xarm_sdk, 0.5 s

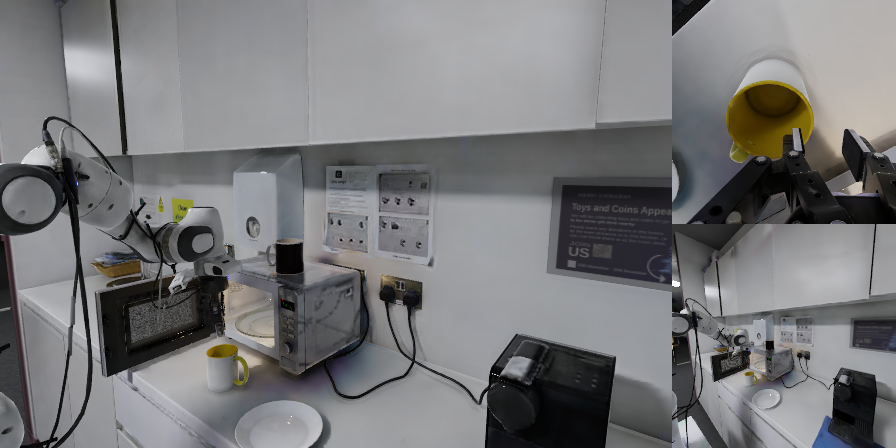R 546 95 139, 8 -6 -100, 66 76 1, 36. Camera -102 -756 579, 81 57 -14, 58 -82 0
arm.set_servo_cartesian([545.6, 94.9, 139.3, 179.6, 5.5, 139.0])
arm.set_gripper_position(353)

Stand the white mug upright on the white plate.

arm.set_servo_cartesian([544.6, 90.4, 99.0, 179.8, 5.8, 139.0])
arm.set_gripper_position(347)
